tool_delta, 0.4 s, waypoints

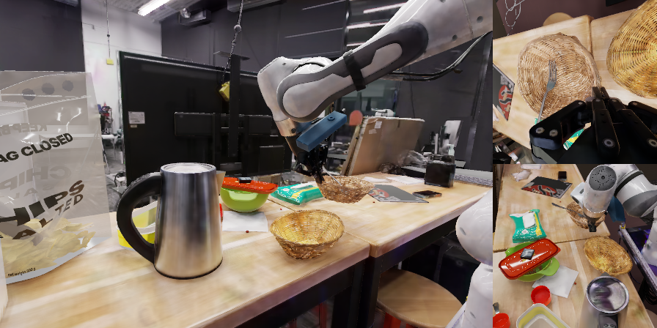R 217 155 700, 50 84 22, -75 54 -37, 4. Camera 323, 1 17 99, 100 -4 0

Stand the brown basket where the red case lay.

R465444575506496498496
